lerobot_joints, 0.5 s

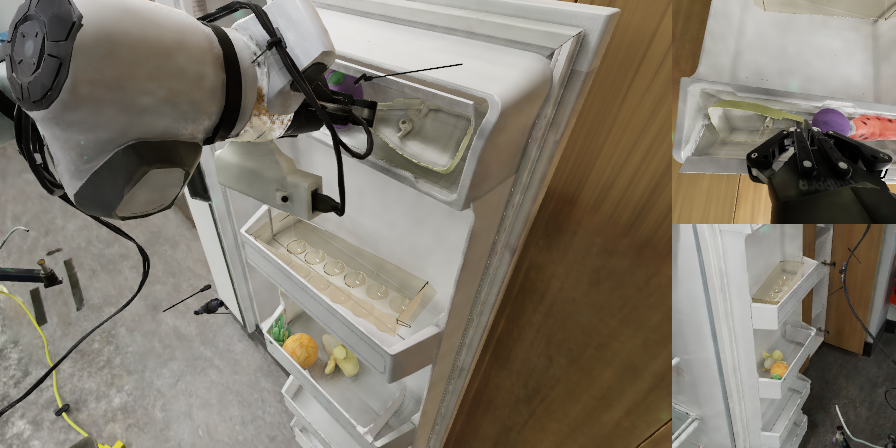R joints 9 7 -22 -71 33 137 -38, 755 -81 698, 88 15 -45, -21 97 -9, 10. Camera 438 -421 915, 47 60 -65, 77 -64 -3
{"j1.pos": 9.4, "j2.pos": 7.4, "j3.pos": -22.2, "j4.pos": -71.5, "j5.pos": 32.9, "j6.pos": 136.8, "j7.pos": -38.2, "grip.pos": 11}

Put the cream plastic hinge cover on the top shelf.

{"j1.pos": 8.5, "j2.pos": 10.1, "j3.pos": -22.5, "j4.pos": -68.5, "j5.pos": 33.8, "j6.pos": 136.1, "j7.pos": -37.8, "grip.pos": 3}
